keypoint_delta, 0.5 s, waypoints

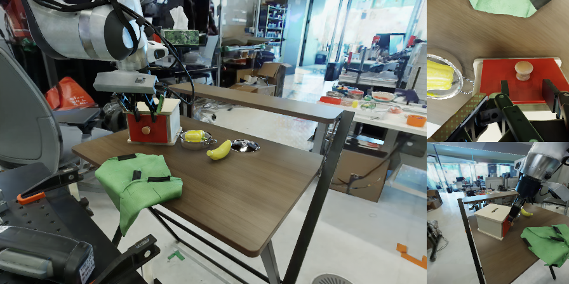R -190 229 679, 3 94 34, -100 1 6, 44. Camera 323, 1 40 91, 100 -3 0

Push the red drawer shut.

R499508511502500500493499501
